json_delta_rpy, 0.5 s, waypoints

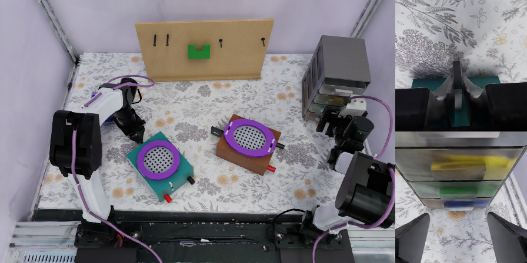R 374 -431 111, 95 -15 -29, -15 -99 1, 73. L 328 246 46, 5 4 -100, 67 -74 1, 10. Camera -173 12 972, 50 2 -87, 1 -100 -2

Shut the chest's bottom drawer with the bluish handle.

{"right": {"position": {"x": -8.8, "y": 3.2, "z": -18.1}, "rotation": {"roll": 1.3, "pitch": 3.7, "yaw": 0.0}, "grip": 0.84}, "left": {"position": {"x": 0.0, "y": -0.1, "z": 0.0}, "grip": 0.00}}
